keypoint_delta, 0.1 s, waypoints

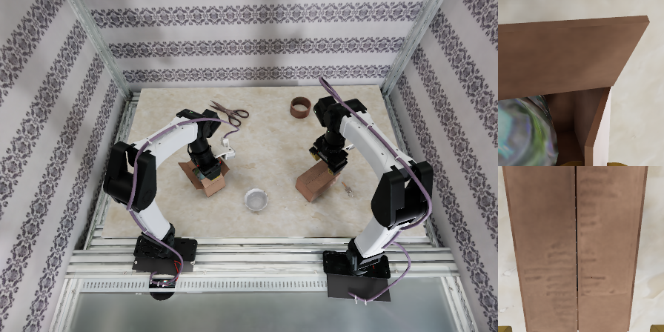R 225 771 449, 1 100 -2, 60 -2 -80, 51. L -144 825 440, 16 97 -20, 58 -25 -78, 7. Camera 925, -2 87 50, 100 2 0

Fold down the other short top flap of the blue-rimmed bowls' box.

R501499500495501505500501497 L499501504499498490504497483
